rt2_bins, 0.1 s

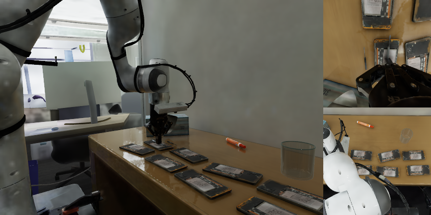R 546 257 26, 1 8 -100, -100 9 0, 5. Camera 41 -493 272, 57 81 -11, 82 -58 -4

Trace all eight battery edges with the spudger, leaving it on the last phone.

0 128 128 128 128 128 128 254
